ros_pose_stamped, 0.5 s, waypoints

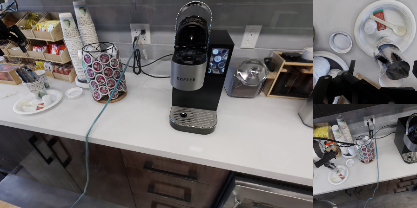R 516 160 276, 13 -1 -99, -44 90 -7, 89. Camera 56 -606 483, 76 23 -60, 27 -96 -3
pose: {position: {x: 0.5160, y: 0.1604, z: 0.2760}, orientation: {x: -0.227, y: 0.972, z: -0.021, w: 0.061}}
gripper: {position: 0.0888}

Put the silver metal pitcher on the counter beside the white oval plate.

pose: {position: {x: 0.5539, y: 0.2428, z: 0.2201}, orientation: {x: -0.354, y: 0.931, z: -0.085, w: 0.029}}
